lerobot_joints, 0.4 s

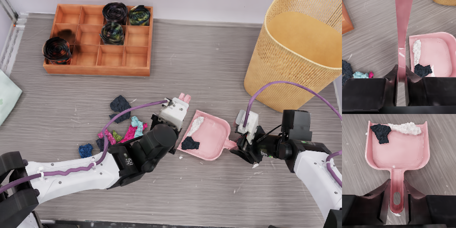R joints -5 79 36 -23 -49 -59, 267 -214 63, 32 74 -60, 92 -40 0, 25. L joints -57 100 52 17 -29 -14, 307 -38 99, 81 -38 -45, -43 -90 -1, 10. Camera 4 -33 863, 40 1 -92, 5 -100 2
{"right_j1.pos": -4.6, "right_j2.pos": 79.1, "right_j3.pos": 36.2, "right_j4.pos": -22.9, "right_j5.pos": -48.9, "right_j6.pos": -59.1, "right_grip.pos": 29, "left_j1.pos": -57.5, "left_j2.pos": 99.9, "left_j3.pos": 52.1, "left_j4.pos": 17.5, "left_j5.pos": -28.6, "left_j6.pos": -14.4, "left_grip.pos": 11}

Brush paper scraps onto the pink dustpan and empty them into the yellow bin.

{"right_j1.pos": -4.5, "right_j2.pos": 79.6, "right_j3.pos": 36.1, "right_j4.pos": -22.6, "right_j5.pos": -49.1, "right_j6.pos": -58.9, "right_grip.pos": 0, "left_j1.pos": -57.5, "left_j2.pos": 100.3, "left_j3.pos": 52.8, "left_j4.pos": 17.1, "left_j5.pos": -28.4, "left_j6.pos": -14.5, "left_grip.pos": 0}
